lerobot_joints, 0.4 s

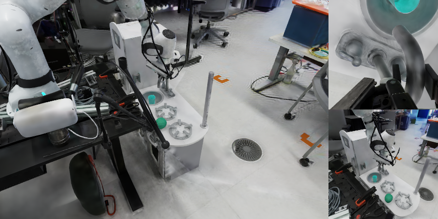R joints 4 60 7 -96 32 157 -54, 629 161 152, 3 34 -94, -54 80 27, 29. Camera 140 -883 886, 33 68 -66, 90 -44 0
{"j1.pos": 4.2, "j2.pos": 59.9, "j3.pos": 7.3, "j4.pos": -95.7, "j5.pos": 31.9, "j6.pos": 156.7, "j7.pos": -54.2, "grip.pos": 33}

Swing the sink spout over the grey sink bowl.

{"j1.pos": -0.8, "j2.pos": 62.8, "j3.pos": 9.0, "j4.pos": -90.1, "j5.pos": 25.5, "j6.pos": 154.2, "j7.pos": -69.0, "grip.pos": 34}
